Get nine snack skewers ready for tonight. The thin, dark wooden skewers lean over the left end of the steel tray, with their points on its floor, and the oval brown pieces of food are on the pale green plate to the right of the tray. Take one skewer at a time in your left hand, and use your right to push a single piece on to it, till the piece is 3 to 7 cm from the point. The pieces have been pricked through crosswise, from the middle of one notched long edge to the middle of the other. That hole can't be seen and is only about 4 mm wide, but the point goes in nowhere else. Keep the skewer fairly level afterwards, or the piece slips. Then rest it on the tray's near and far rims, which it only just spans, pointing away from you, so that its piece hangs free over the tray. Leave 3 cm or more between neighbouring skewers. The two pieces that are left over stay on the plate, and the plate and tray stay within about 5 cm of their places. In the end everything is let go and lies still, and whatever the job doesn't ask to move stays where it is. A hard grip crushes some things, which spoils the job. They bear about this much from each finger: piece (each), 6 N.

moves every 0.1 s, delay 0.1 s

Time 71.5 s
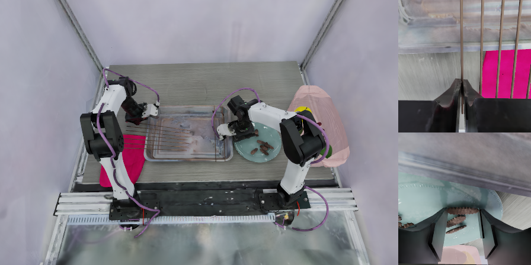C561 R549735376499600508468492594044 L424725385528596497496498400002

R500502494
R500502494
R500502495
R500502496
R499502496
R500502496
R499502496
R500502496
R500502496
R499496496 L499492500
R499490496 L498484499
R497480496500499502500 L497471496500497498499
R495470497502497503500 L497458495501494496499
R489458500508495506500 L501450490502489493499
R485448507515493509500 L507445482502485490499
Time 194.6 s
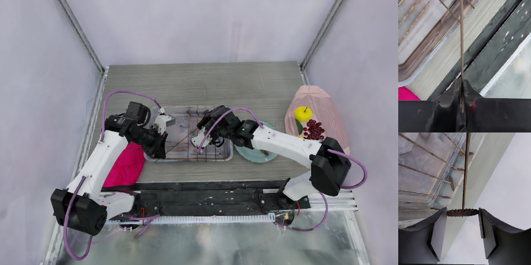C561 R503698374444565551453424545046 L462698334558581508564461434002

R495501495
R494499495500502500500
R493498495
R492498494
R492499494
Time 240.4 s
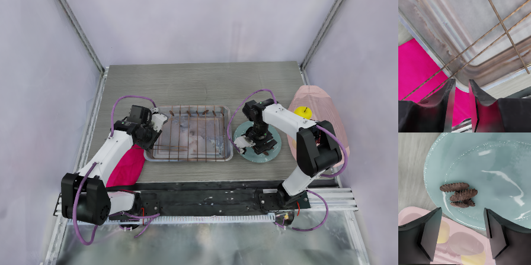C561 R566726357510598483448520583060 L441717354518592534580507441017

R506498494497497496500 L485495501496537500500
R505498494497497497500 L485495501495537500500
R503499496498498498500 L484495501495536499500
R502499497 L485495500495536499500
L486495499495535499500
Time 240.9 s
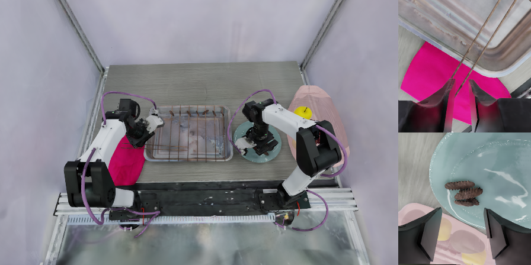C561 R567726356513597481447523582060 L432718357523595520553505415017

L492495497496527498500
L495495496496524497500
L496495496496521496500
L496495497497519496500
L496495497497517496500
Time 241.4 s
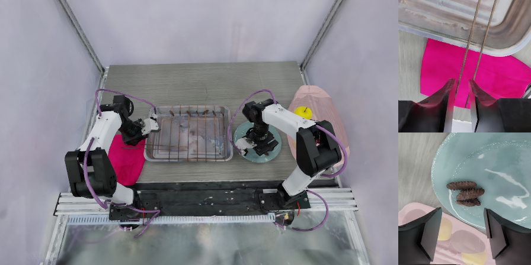C561 R567726355514597480447524581060 L426718358524597509527502404017

L500495496497513495500
L500494496497512496500
L499495497497512496500
L497495496497512496500
L498495496497510496500
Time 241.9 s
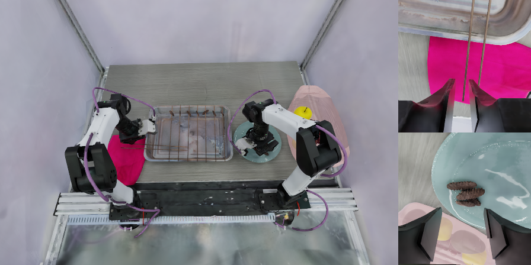C561 R567726355514597480447524581060 L423718359524597504513501401017

L500495495497507496500
L503495494497505496500
L504495494497503496500
L504495494498502496500
L504495495498501496500
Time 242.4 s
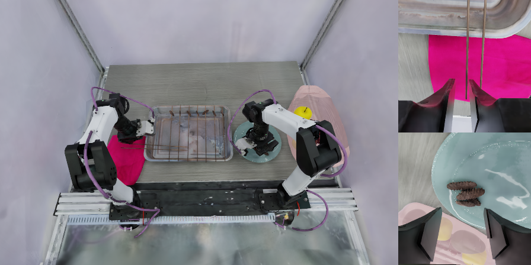C561 R567726355514597480447524581060 L422718359525597502506500400017

L504495496498501496500
L504496497499500497500
L504498498499500497500
L503501498
L502501499
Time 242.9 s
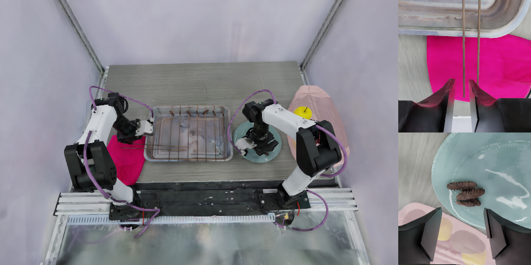C561 R567726355514597480447524581060 L422716358527596500505498400017

hold
hold
hold
hold
R501500501502504500480
R503501502503509500480
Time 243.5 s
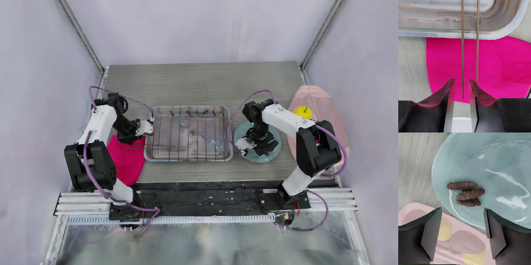C561 R567726355514597480447524581058 L423716358528596500505498400017

R506501503504515501485
R508501505506520502500
R510500506507524502500
R509500506507526503500
R507499506508527503500
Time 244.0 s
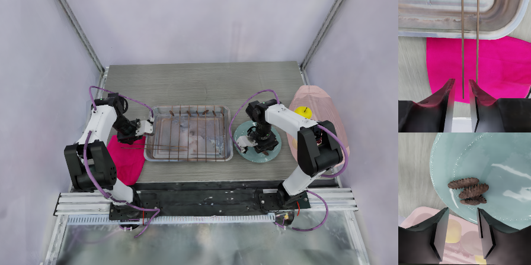C561 R570727355511598481461522590041 L423716358528596500505498400017

R506500506507526504500
R504500505506521503500
R503500505506520503500
R503500506507520503500
R503499505506518503500
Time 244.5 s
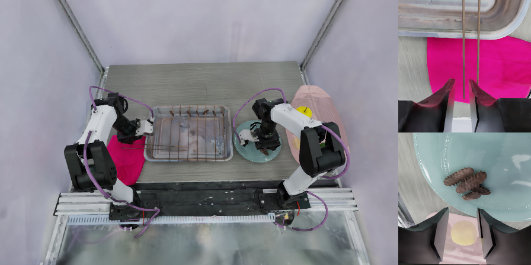C561 R574727356506599485485516597041 L423716358528596500505499400017

R503499506506517503500
R502499506506516503500
R501499505505513503500
R499499505504509503500
R498498505504506503500
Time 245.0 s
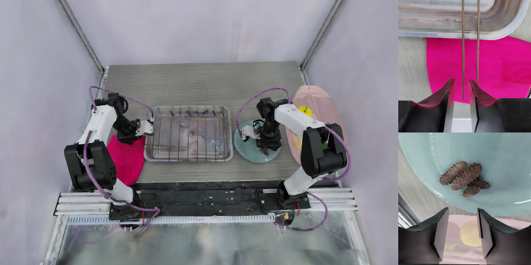C561 R576727356504599488501512599041 L423717358528596500505499400017

R497498505503504503500
R498498505503503503500
R498498504503503503500
R498498504503502502500
R498499503502502501500
